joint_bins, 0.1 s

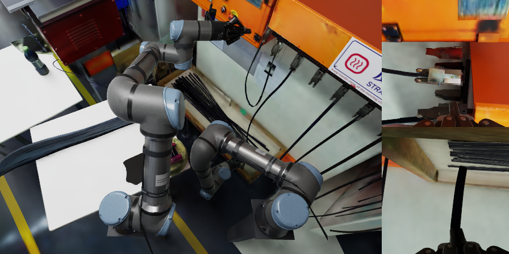R joints -38 -194 -90 -48 24 -33, 460 -336 -346, 50 -85 -19, 84 53 -13, 6. L joints -99 -128 -74 -1 21 -69, 682 -186 522, 18 -97 -14, 3 -13 99, 0. Camera -137 39 1172, 48 1 -88, 2 -100 0

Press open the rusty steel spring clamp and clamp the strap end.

128 130 126 125 127 126 0 128 128 128 128 128 128 0
